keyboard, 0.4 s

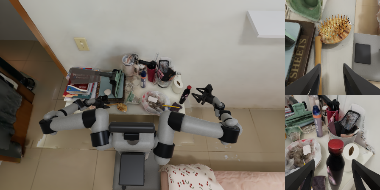R 381 970 541, -70 30 65, 69 1 73, 55. L -253 1164 520, 71 70 10, 13 1 -99, 33. Camera 1235, 1 88 47, 100 -1 0

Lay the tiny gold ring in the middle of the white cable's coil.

R> d6 r4 s2
